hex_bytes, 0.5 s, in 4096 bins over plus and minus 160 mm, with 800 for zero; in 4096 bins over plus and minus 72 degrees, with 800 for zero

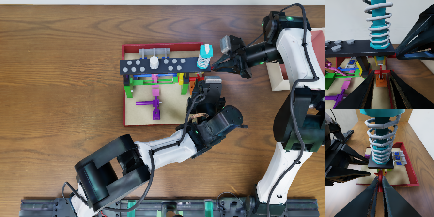R 162 718 374, -84 54 -4, -5 -1 100, 9. L 121 742 333, -3 26 97, 100 2 3, 31. Camera 900, 0 95 32, 100 0 0

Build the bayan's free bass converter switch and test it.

7FE7FB802800800800F598057F973B802809803A91
